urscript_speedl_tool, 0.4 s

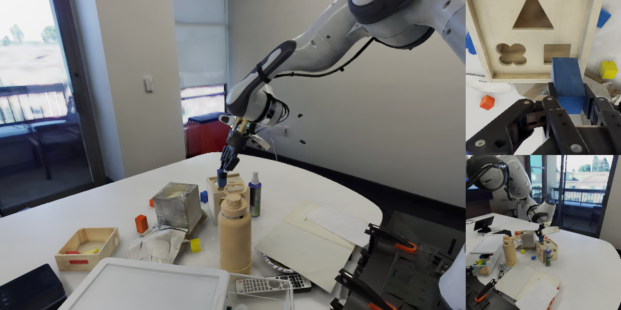R -45 396 850, -40 91 -10, 25 0 -97, 30. Camera 595, -1 36 93, 100 2 0

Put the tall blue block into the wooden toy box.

speedl(in_tool([0.001, -0.004, 0.003, -0.02, -0.01, -0.01]), a=5)
rq_move(255)
